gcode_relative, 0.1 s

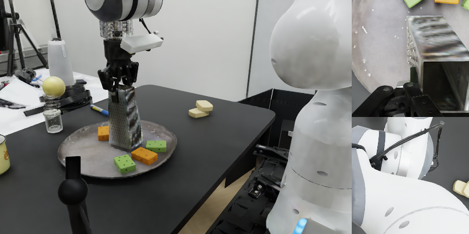R 543 -91 162, 0 0 -100, -6 100 0, 47. Camera -17 438 427, 52 -75 -40, -82 -57 1

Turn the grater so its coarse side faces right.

G91 G1 X0.0 Y0.0 Z0.0 A0.0 B0.0 C0.0 S7.2
